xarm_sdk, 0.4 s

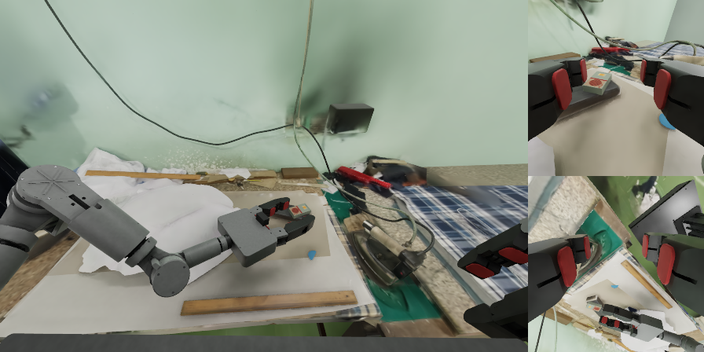R 291 -420 217, 8 12 -99, -79 61 1, 106. L 612 -123 105, 58 -79 -19, -81 -59 1, 106. Base. Camera 131 -1 608, 82 1 -58, 1 -100 0
right.set_servo_cartesian([290.6, -420.0, 217.5, 179.4, 8.5, -127.6])
right.set_gripper_position(850)
left.set_servo_cartesian([611.7, -122.9, 104.8, 176.9, -79.3, -50.6])
left.set_gripper_position(850)
base.move(0.0, 0.0, 0.0)

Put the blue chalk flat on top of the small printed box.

right.set_servo_cartesian([290.7, -419.7, 217.6, 179.3, 8.5, -127.6])
left.set_gripper_position(848)
base.move(-18.8, -7.2, 0.0)
